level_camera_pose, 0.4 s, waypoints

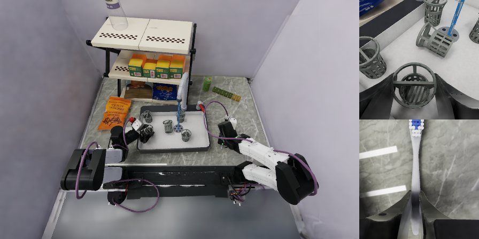R 276 846 363, 12 79 61, 98 -1 -19, 13. L -156 780 393, 74 15 65, 66 -1 -75, 56. Camera 864, 2 86 51, 100 -2 0
R569711341512579561598499481013 L461695348574515565566499425056

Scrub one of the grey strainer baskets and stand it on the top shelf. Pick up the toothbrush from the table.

R569703340510580559598500482000 L461688348574515566566499425045
